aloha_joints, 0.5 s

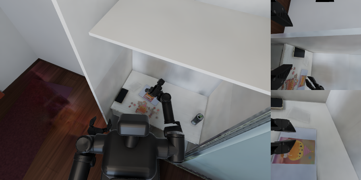R joints -28 -11 9 -84 -95 46 -64, 587 -123 61, 48 26 -84, -39 -79 -47, 24. L joints 71 7 10 -143 11 -9 -8, 270 237 169, 96 -14 -24, -14 -99 1, 108. Camera -159 -11 1302, 52 1 -85, 5 -100 2
[1.238, 0.128, 0.182, -2.501, 0.188, -0.158, -0.132, 1.00, -0.484, -0.195, 0.149, -1.466, -1.651, 0.798, -1.109, 0.22]

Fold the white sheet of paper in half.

[1.238, 0.128, 0.182, -2.501, 0.188, -0.158, -0.132, 1.00, -0.679, -0.200, 0.269, -1.154, -1.732, 0.711, -1.029, 0.22]
